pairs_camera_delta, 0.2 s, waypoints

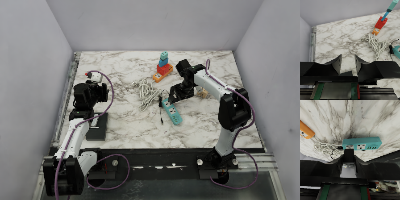R 130 -9 987, -17 43 89, 38 86 -34, 37. L -243 -56 924, 21 -63 75, 97 20 -11, 45. Camera 960, 0 -49 -87

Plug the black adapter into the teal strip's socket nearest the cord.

R: position x=+0 y=+2 z=+6 rotation rx=+0.0 ry=+0.2 rz=+0.3 grip=-37 | L: rotation rx=+0.0 ry=+0.0 rz=+0.1 grip=+1
